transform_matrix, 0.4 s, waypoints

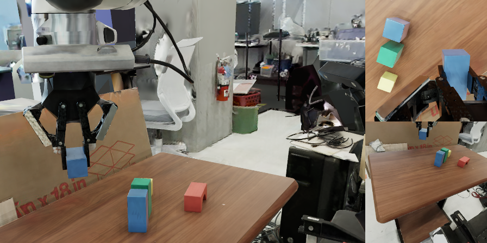R 660 101 106, 0 -1 -100, 60 80 -1, 29. Camera 195 503 315, 54 -81 -24, -83 -55 0
matrix: -0.803 0.595 0.000 0.660 0.595 0.803 -0.010 0.101 -0.006 -0.008 -1.000 0.106; gripper: 0.029

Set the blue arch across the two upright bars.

matrix: -0.623 0.782 -0.005 0.598 0.782 0.623 -0.007 0.061 -0.003 -0.009 -1.000 0.128; gripper: 0.000
